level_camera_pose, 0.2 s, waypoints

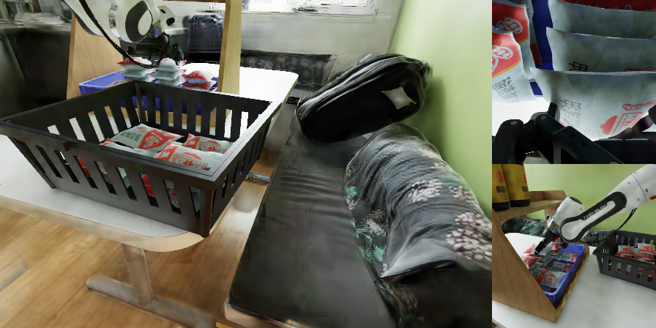R -297 188 1024, 3 77 63, -100 0 5, 87. Camera 323, 2 51 86, 100 -4 0
R426547506503577563400500505087

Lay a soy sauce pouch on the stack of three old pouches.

R425541494503573568400500505088
